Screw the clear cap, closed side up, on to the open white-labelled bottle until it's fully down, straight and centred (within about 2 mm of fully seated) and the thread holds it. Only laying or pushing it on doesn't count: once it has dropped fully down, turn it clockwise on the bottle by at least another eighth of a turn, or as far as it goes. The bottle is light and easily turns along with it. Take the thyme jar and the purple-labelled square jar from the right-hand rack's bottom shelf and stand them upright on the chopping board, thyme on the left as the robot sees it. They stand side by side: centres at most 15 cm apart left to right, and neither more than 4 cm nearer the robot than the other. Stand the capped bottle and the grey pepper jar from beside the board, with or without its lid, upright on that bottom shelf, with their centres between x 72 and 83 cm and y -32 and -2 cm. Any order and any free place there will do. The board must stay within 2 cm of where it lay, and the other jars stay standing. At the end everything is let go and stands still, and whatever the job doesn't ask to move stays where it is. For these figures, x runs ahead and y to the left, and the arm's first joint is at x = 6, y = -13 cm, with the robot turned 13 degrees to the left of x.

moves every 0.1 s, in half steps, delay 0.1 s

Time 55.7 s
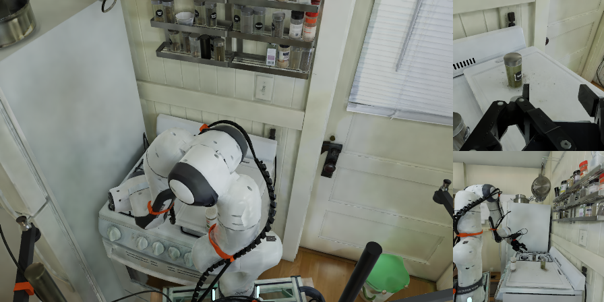C543 R468762478577533554557501418063e484653394

R490502397495510504500
R490516397494510502500
R497512424497508499500
R498514426500510500500
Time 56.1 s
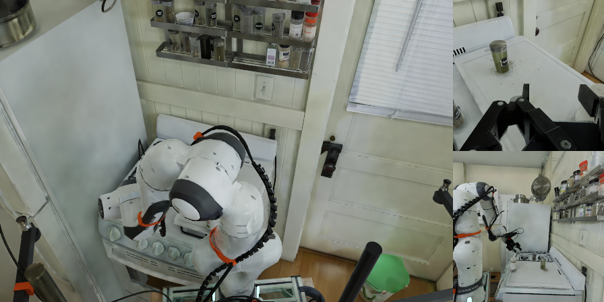C543 R464764466577538551555500416063e484653387

R497522418500512500500
R492530405499514503500
R493538402498514501500
R499538411498514501500
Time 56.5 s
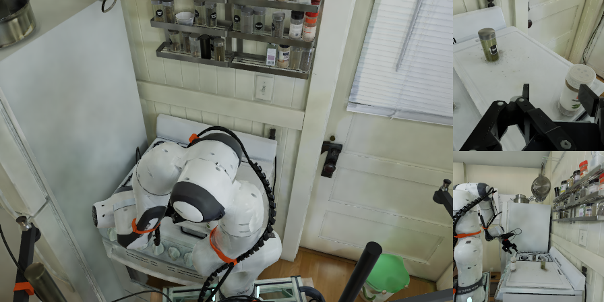C543 R462768456578541548552500415063e483653387

R503536422498514501500
R506530436500512500500
R518522457499510498500
R526516473500508496500
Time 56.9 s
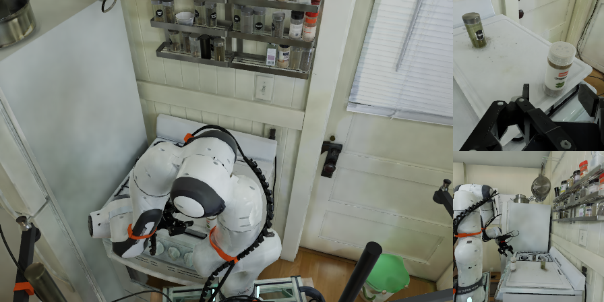C543 R460774448578544544549500413063e482653390

R534512481502508495500
R536510487503506497500
R535510491503506497500
R532510494501506497500
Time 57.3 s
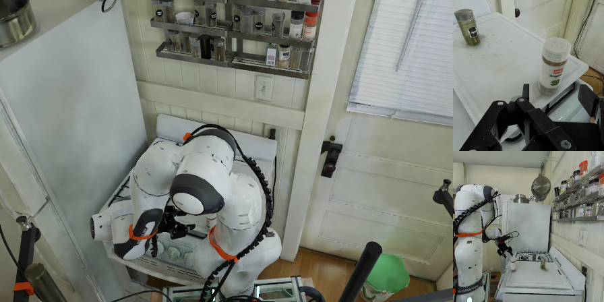C543 R463775447579543543548499412063e482654391

R531512497
R530512500
R525510497
R518506497
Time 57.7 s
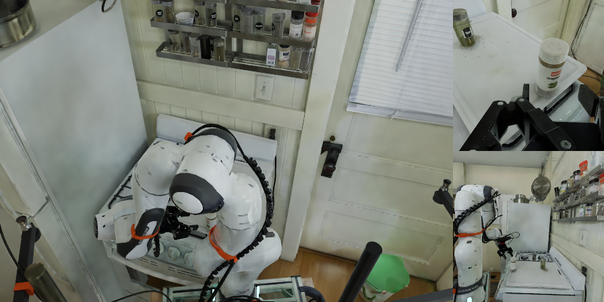C543 R465777447580543541546498411063e482654392

R514504497
R514502497
R514502497
R514502497
R512502498
R508500499
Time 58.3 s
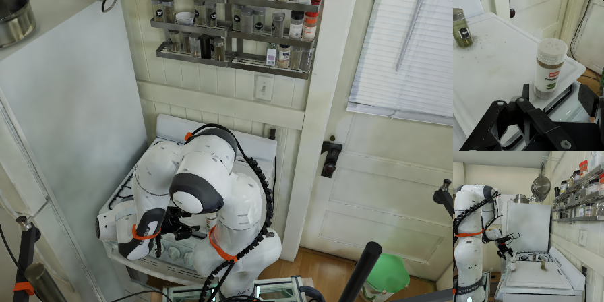C543 R467777447581543541546499411063e482654392

hold
hold
R499496503
R499496503
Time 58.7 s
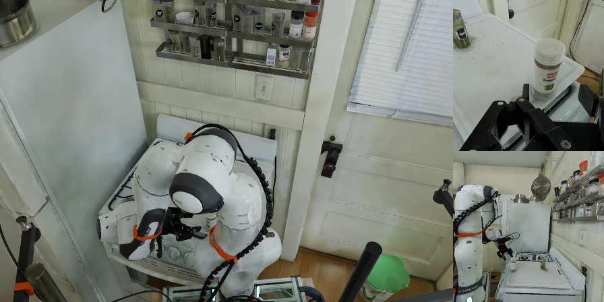C543 R467777447581542541546499411063e482654392

R499496503
R499498503
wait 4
R521510509
R539520520
R539520518
R543522518
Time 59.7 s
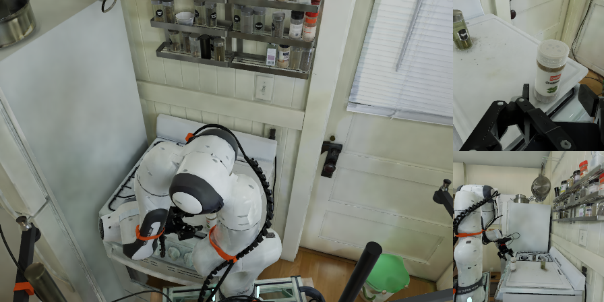C543 R471779449580542542547499412063e482653392

R539522518
R531516514
R528516513
R526514512
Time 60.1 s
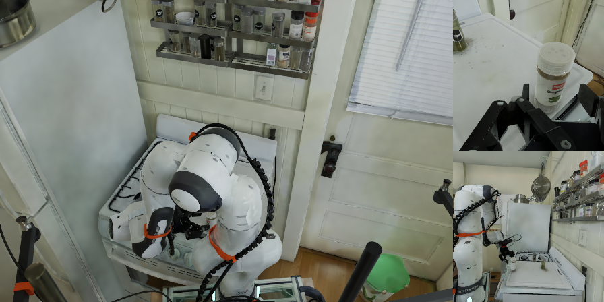C543 R476781451580542542547499411063e483653393

R524514512
R518512508
R515510507
R514510508
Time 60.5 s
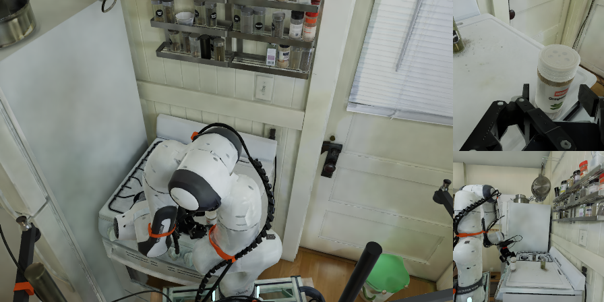C543 R479783453580542542547499412063e483653393

R516512509
R518512508
R517512506
R512510504
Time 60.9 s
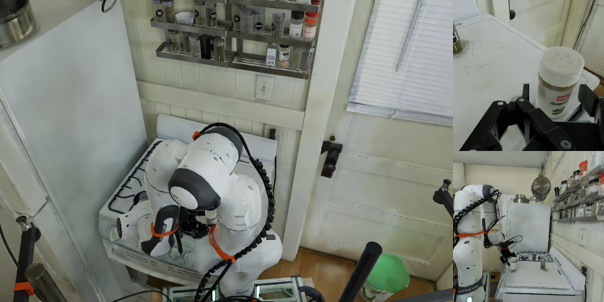C543 R481784454580542542547499412063e483653394

R505508502
R503508501
R501506502
R503506501
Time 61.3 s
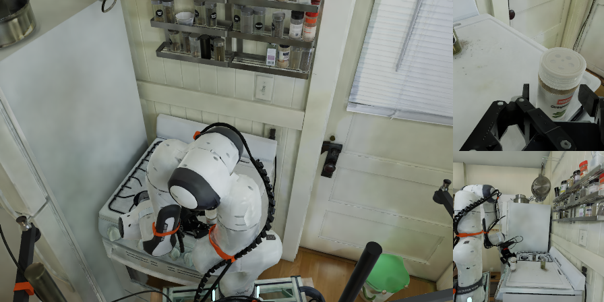C543 R481784454580542542547500411063e483653394

R500506500
R499506498
R497504497
R497504497
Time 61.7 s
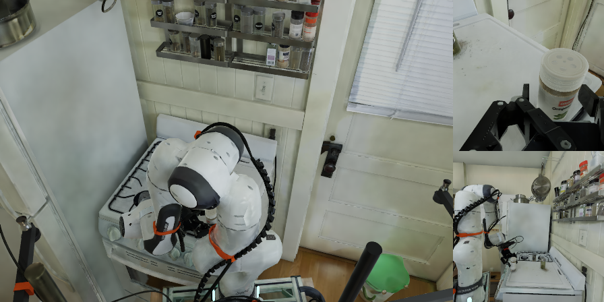C543 R482785455581542541546500411063e483653395

R497502497
hold
hold
R498496501
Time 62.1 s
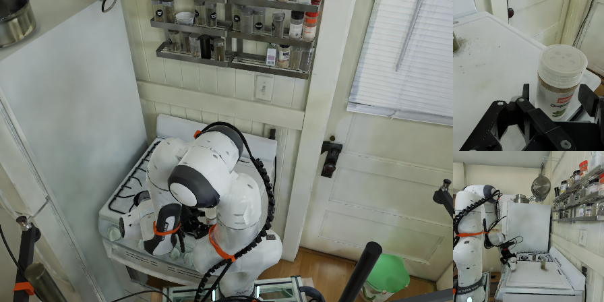C543 R482785454580543542546499411063e483654395

R499496503
R499496503
R499496503502500499460
R499496503502500499460
R498496501502500499460
